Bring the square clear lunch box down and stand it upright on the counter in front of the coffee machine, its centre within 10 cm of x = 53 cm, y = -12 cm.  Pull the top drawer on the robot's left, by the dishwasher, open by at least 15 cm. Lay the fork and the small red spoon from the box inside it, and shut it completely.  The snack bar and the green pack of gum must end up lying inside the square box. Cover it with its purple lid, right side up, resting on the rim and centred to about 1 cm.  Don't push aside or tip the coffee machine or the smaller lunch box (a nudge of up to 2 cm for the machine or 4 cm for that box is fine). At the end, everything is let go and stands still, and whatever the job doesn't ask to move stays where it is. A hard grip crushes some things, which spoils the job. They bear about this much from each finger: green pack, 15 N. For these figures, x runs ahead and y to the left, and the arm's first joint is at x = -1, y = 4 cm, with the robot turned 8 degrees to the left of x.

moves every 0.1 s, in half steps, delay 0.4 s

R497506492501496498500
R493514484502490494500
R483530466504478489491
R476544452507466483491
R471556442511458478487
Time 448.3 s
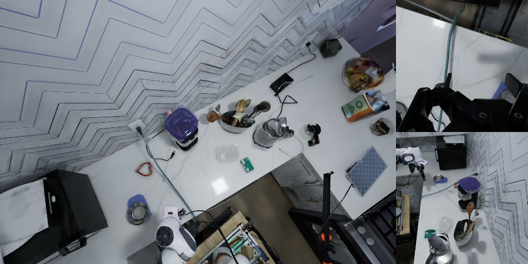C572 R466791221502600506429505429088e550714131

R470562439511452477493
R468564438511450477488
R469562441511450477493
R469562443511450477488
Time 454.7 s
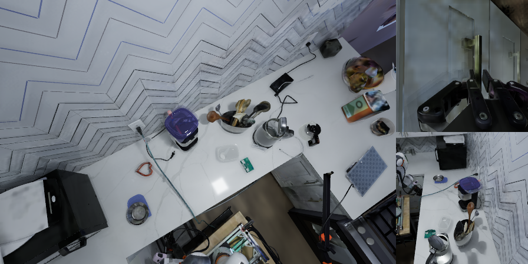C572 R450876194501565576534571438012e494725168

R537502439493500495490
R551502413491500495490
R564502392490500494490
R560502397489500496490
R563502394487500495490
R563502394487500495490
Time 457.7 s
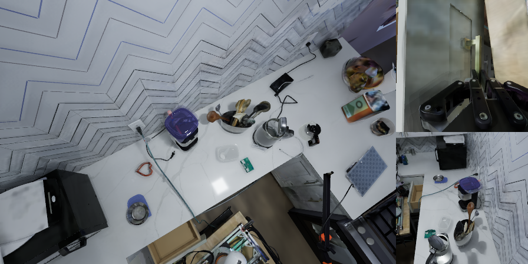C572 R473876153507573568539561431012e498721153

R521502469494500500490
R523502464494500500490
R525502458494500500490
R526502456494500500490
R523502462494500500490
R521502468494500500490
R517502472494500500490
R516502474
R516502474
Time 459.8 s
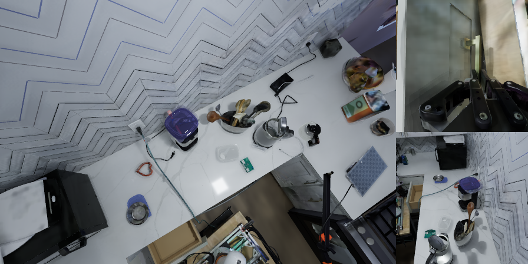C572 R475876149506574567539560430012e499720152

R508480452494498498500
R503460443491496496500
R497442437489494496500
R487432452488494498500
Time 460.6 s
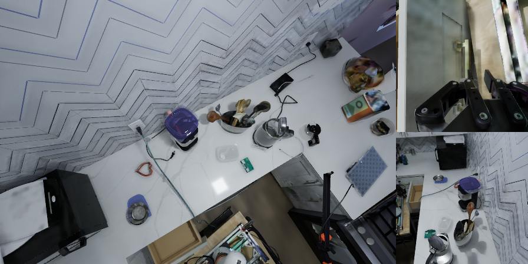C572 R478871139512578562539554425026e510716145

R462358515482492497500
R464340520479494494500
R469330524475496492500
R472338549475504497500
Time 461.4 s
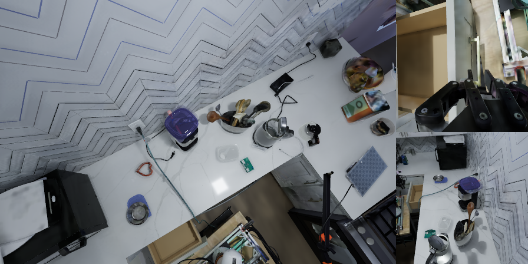C572 R468839140516588545542535416026e556715133

R487398632482528512500
R486398634485528511500
R486398636487528512500
R487400639487526510500
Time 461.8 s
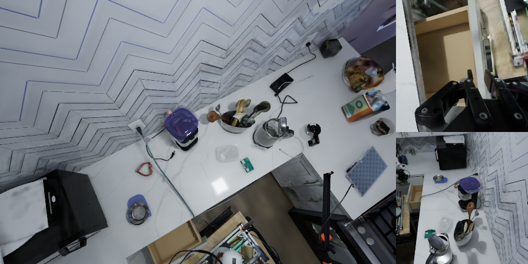C572 R463822155513594533530528409026e568719134

R490402642487526510500
R493404643490526509505
R495408646491528507505
R496412647492528505500
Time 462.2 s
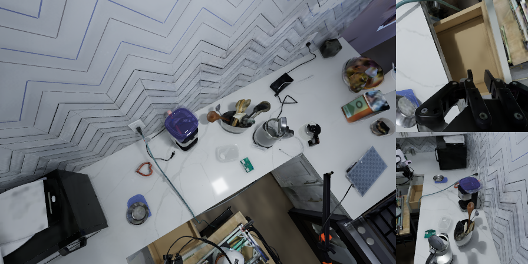C572 R458808173505597523513522403026e570720132

R496416649492528505500
R500428637493524502500
R503438624494520500500
R506448612494518498500
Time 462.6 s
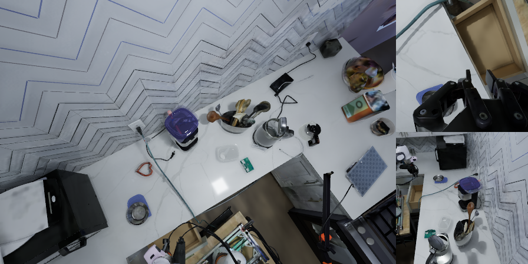C572 R455794192497598517496517402031e567719132

R509464583496514494500
R511466582498514495500
R514464585497514497500
R516458596496516499500
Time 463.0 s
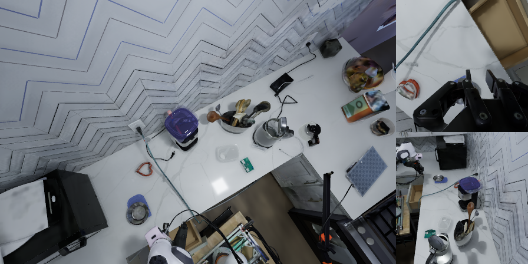C572 R453784210492598515483514402031e561716135

R517466582497514497500
R516466586497514497500
R515466588497514497500
R516462596498516499500
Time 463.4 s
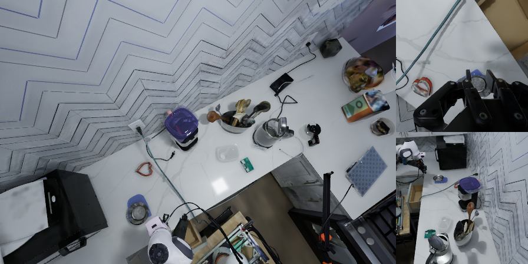C572 R453779220489598516476513404031e557714138

R516470581497514497500
R515470583497514497500
R513468587496514499500
R514464596496516500500
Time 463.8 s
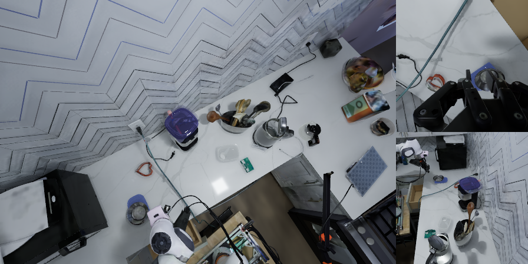C572 R453773231487598517468513406031e553713140

R514472580496514499500
R513472582496516500500
R512470586496516500500
R512466595495518502500
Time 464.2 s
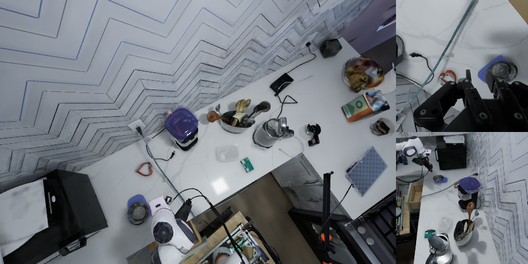C572 R453767242485597520462513409031e549712144

R514474580496516500500
R512474584496516500500
R512472586496516500500
R512466597495518502500
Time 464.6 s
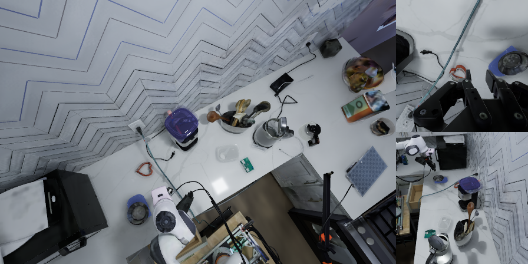C572 R454762252483596522455512412031e545711148

R514474580494516500500
R514478585494516500500
R515480589496516500500
R517476599495518502500
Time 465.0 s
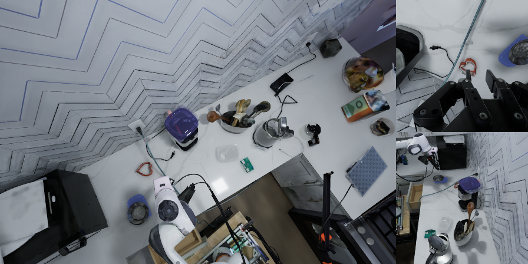C572 R454757263480595524448510415031e540711153

R517482582496514500500
R520486587496512500500
R518488591496512500500
R520488602497512503500
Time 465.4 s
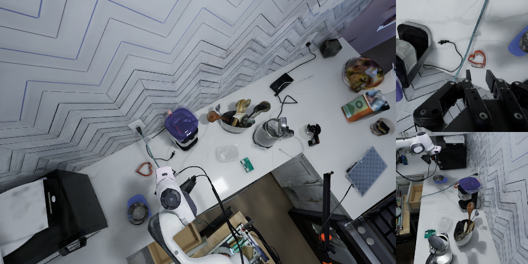C572 R454752274478594526442509419031e535711158

R520494585496508500500
R523498590497506501500
R523500595499504502500
R526500605500504504500
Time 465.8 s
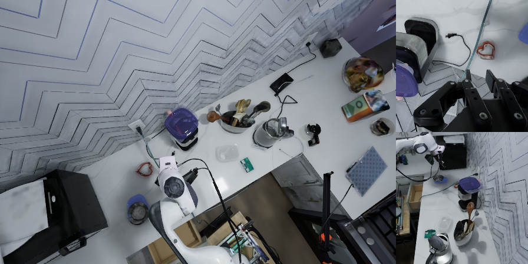C572 R455748286475593528436506423031e530712164

R524502587
R524506593501502503500
R522508599503502503500
R523508606502502505500
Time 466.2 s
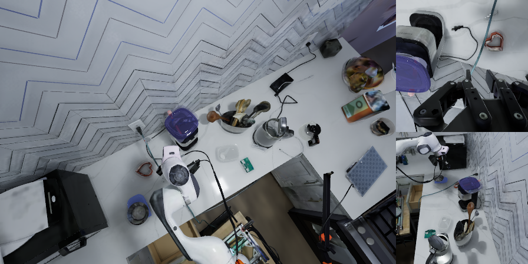C572 R456747297472591530433504426031e526714171

R524510593
R524512587504500501500
R520514576
R519512567502498501500
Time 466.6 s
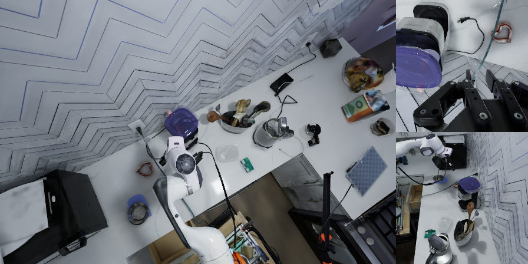C572 R458746308468589531431501427031e522717177

R519512561
R519512555503498499500
R520512548
R518512541
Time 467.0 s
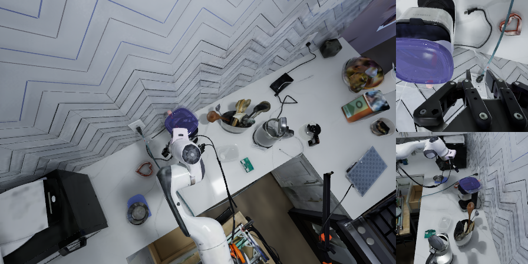C572 R460747317465588533431500428031e519720184

R519512540501498498500
R518514537
R520514536
R518514531
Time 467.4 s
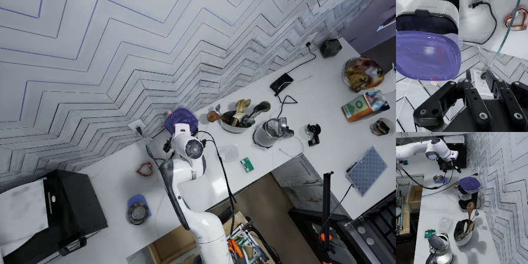C572 R461747322464587535431500428031e518722188

R517514524
R515514517
R516514513
R517514511
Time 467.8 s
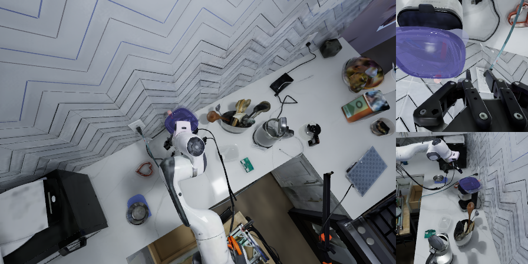C572 R461747325463586536430499428031e517724190

R517514511
R516514508
R510510506
R505506504
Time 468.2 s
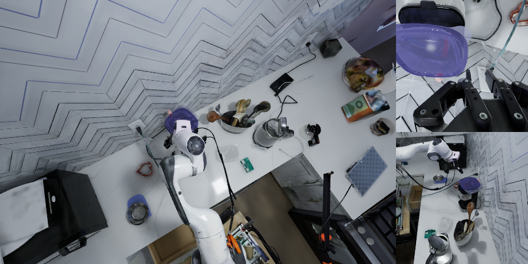C572 R461747326463586536430500428031e517725192

hold
hold
R499498497
hold
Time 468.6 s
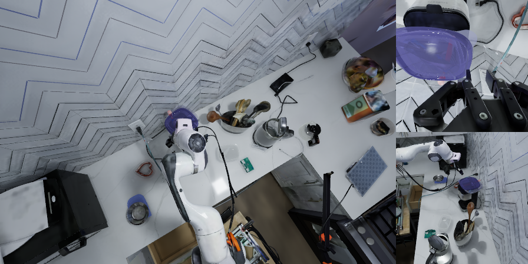C572 R463749328464587534431500427031e517726193

hold
hold
hold
hold
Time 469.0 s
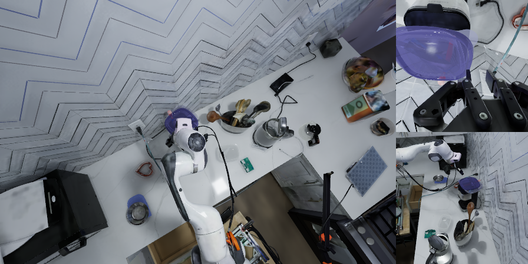C572 R463748328464587534431500427031e516726194

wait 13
R496510509501506503500
R491522522501510503500
R483540538502514501500
R478554551502518501500
R477558553503514499500
R478556551504512500500
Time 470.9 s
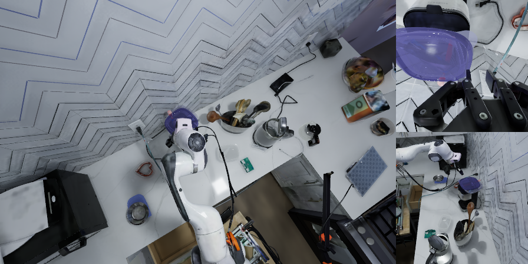C572 R463750328464587534430500428031e516726194

R483544543505508498500
R486534535504506500500
R490520526
R493510523
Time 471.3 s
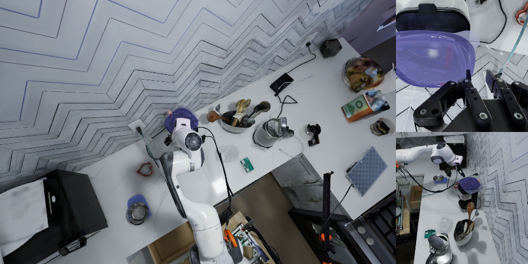C572 R460757332466587535426498432031e514728196

R495504519
R495500517
R495500517
R495500517
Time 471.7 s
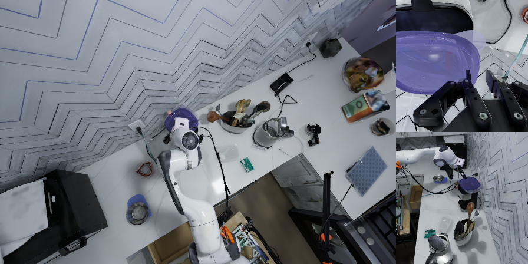C572 R459761334467587536425499433031e513730197

R496502516
R497502514
R496502509503500499469
R497500507501500498469
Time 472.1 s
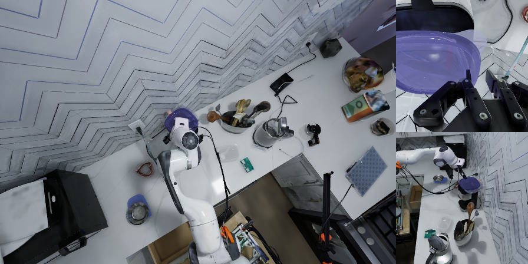C572 R458761335467587537425499434031e513730198

R499500504501500498473
R499502502499500497482
R503490499498500499485
R504478500498498499485
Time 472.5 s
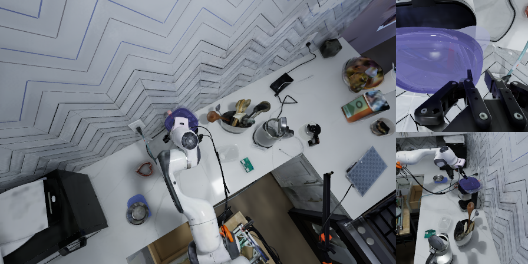C572 R458762337467586538425500434017e512731198

R506450496498498499485
R506426496
R506438496
R503460497
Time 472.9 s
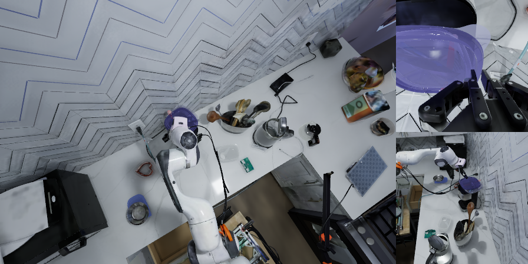C572 R457761337467586539425500434015e512732199

R503486499
R500502500
R501504498
R502502494
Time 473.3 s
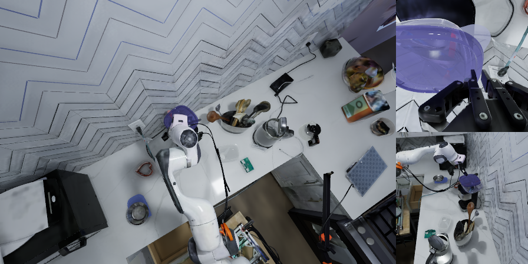C572 R458752337467586539425501434015e512733201

R502498494
R502496494
R501496496
hold
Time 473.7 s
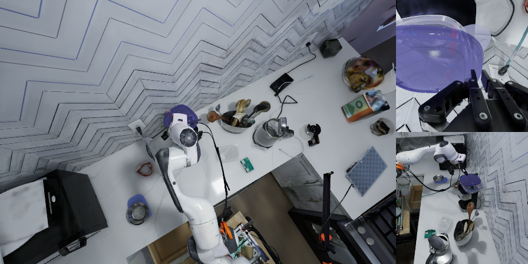C572 R458752337467586538425501434015e512735203

hold
hold
hold
R499500485
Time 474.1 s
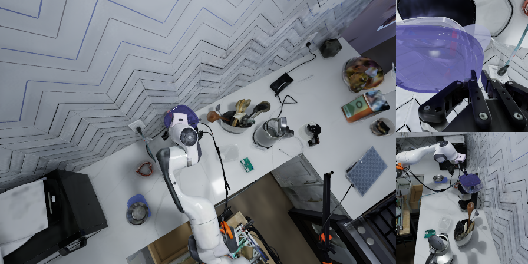C572 R458752337467587538425500434015e513735203

R500500472
R501500447
R504500424501498503490
R508498402502496501490
R513502385502494501490
R517506397
R519510391502494501490
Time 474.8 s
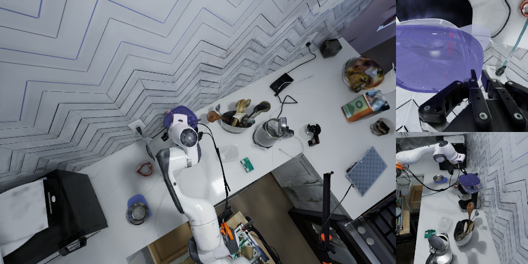C572 R457751334466586537425499434015e513731199

R519514390504494501490
R519518391504494500490
R516518382504494500490
R516518377504494501490
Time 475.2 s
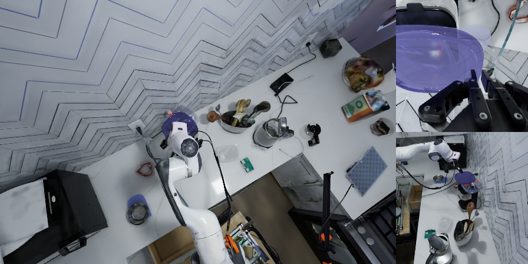C572 R457749322464586536426498432015e517722187

R515518375504496501490
R514518398
R511524399
R510530399504498501490
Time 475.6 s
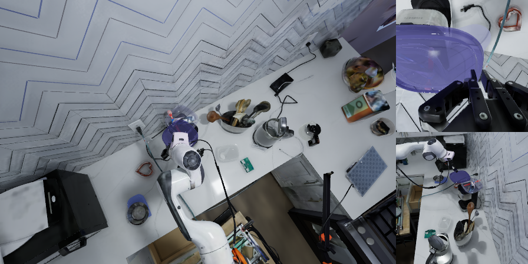C572 R458750310463586536428498430015e524716175

R508536391
R507530410
R506536408506498502490
R502542406506500502490
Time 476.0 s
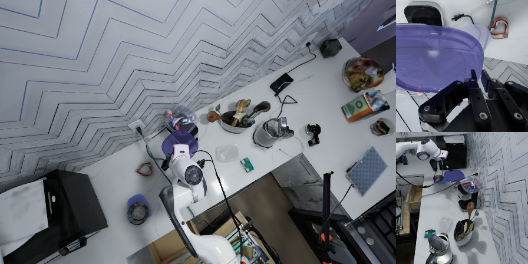C572 R458750297462586535429497430015e531712165

R499550399506500502490
R500544416506500500490
R499548416506500500490
R498554418506502500490
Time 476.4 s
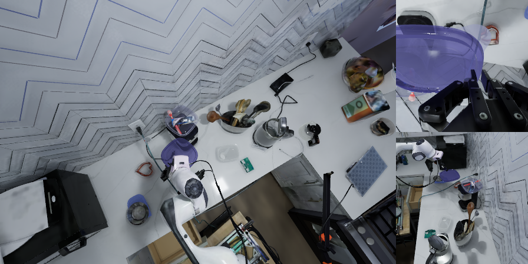C572 R458753285461585534429496429015e537711156

R494564412506504500490
R496554428506502500490
R495558429506504500490
R495564431506504502490
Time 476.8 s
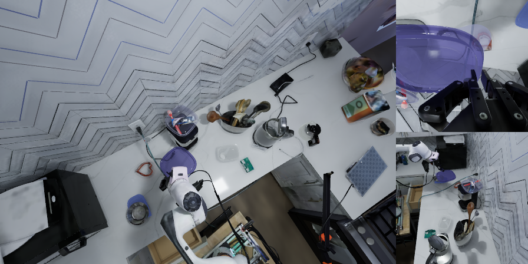C572 R456759275461585535429496430015e542711149

R490572427506506500490
R495562440506504500490
R495564440506506500490
R495566442506506500490
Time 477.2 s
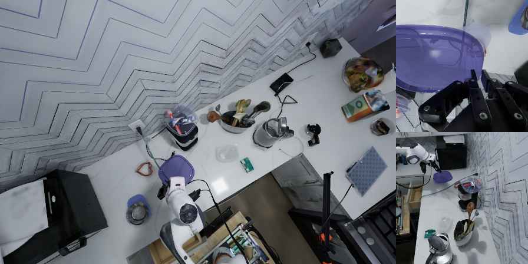C572 R452766265461585536428496431015e545712143

R492574437506508500490
R496562449507506498490
R497564447507506498490
R495564447506506500490
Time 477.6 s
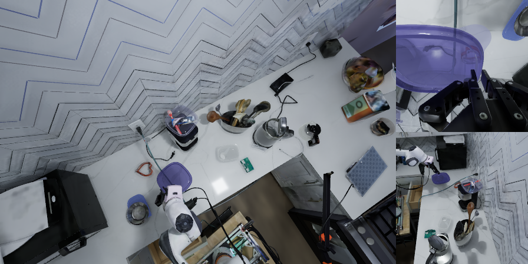C572 R449775257462585536426495433015e546712140

R494572440508508501490
R498558450508506501490
R499562448507506498490
R497562447507506498490
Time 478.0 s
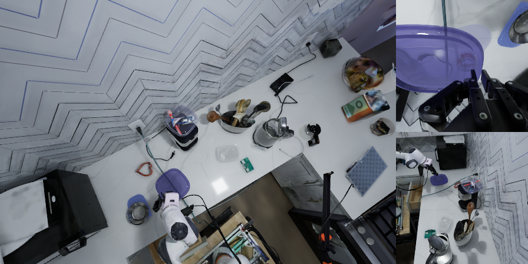C572 R445784250464585537423496436015e545712138

R493570441507506498490
R497556452508504501490
R497560452506504500490
R495564451506506500490
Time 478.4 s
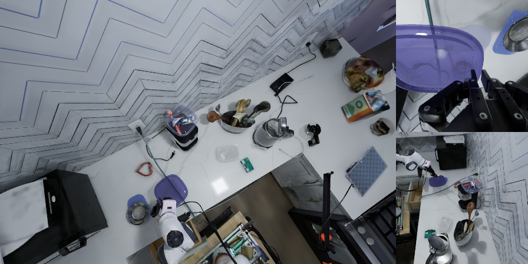C572 R441793243465585539421496439015e544712136

R491572447506506500490
R493560457506504500490
R493564457506504500490
R491566456506506500490
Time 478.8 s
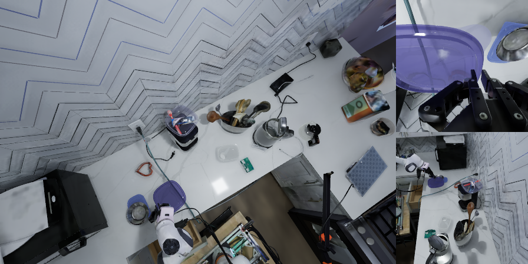C572 R438801236467585540419496441015e541713134

R487574450506506500490
R493558458506504500490
R497564464
R499566474
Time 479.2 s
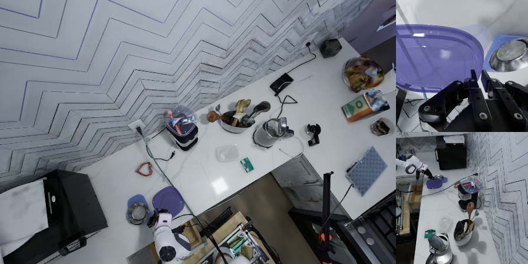C572 R435810228468585542417496444015e537713133

R501570477506502500490
R505568483
R508560490
R510550495
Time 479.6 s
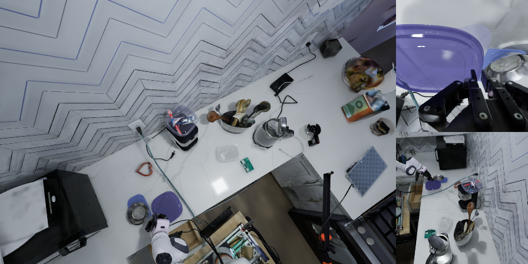C572 R432819222470585543415497447015e532713132

R511540498
R512532496
R512526496
R513524494504496501490
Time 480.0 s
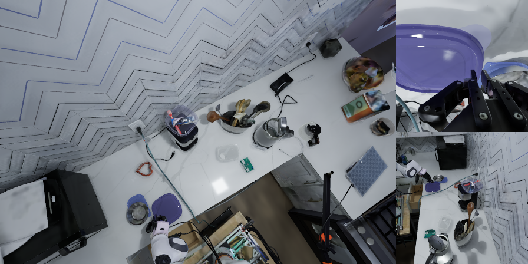C572 R431828221471585544414497448015e525713134

R513526494504496501490
R514526492504496500490
R516524493504496500490
R516518493504496500490
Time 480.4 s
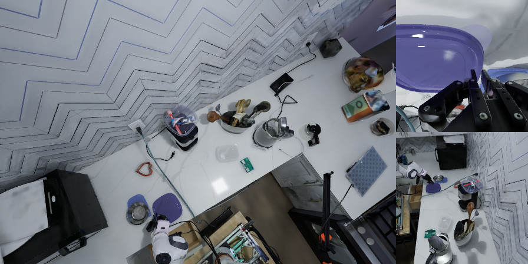C572 R430831221470585544414497449015e521714135

R515512495504496500490
R515508495504496500490
R513506494504494500490
R513504494504494501490
